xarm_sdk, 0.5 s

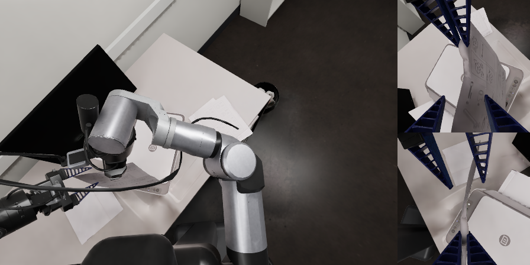R 317 145 497, -20 57 -80, 97 25 -6, 9. L 298 220 487, 44 -61 -66, -89 -24 -38, 51. Camera 204 -193 1062, 32 9 -95, -10 -99 -12
right.set_servo_cartesian([316.7, 145.3, 496.6, -175.8, -37.0, 102.2])
right.set_gripper_position(71)
left.set_servo_cartesian([297.6, 219.6, 487.2, -149.9, -40.6, -95.8])
left.set_gripper_position(418)

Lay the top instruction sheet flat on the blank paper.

right.set_servo_cartesian([316.6, 145.3, 496.7, -175.8, -37.0, 102.1])
right.set_gripper_position(0)
left.set_servo_cartesian([300.2, 213.8, 476.7, -150.2, -40.7, -95.6])
left.set_gripper_position(424)
